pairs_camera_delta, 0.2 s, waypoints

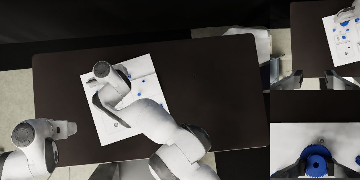R -130 -51 1257, 1 10 99, 95 -31 3, 32. L -324 154 983, -2 9 100, 100 -7 2, 37. Camera 1285, 0 -10 -99

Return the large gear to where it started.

R: position x=+5 y=-1 z=-35 rotation rx=+0.0 ry=-0.2 rz=+0.1 grip=-7 | L: position x=+0 y=+0 z=+0
